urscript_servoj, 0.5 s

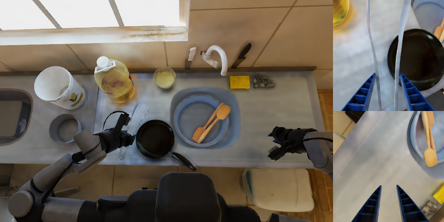R joints -92 -120 92 -107 64 -67 -40, 308 -437 110, 18 17 -97, 70 67 24, 30. L joints -11 91 2 -140 -94 -66 -122, 320 232 104, 37 -26 -89, -39 -92 11, 48. Camera 150 -15 1054, 29 7 -95, 2 -100 -7
servoj([-1.6024, -2.0936, 1.6140, -1.8602, 1.1157, -1.1675, -0.6944]) # right
rq_move(180) # right
servoj([-0.1955, 1.5884, 0.0423, -2.4363, -1.6334, -1.1606, -2.1347]) # left
rq_move(133) # left

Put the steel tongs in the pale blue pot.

rq_move(179) # right
servoj([-0.6366, 1.2720, -0.3383, -2.2189, -1.7117, -1.1115, -2.2532]) # left
rq_move(245) # left
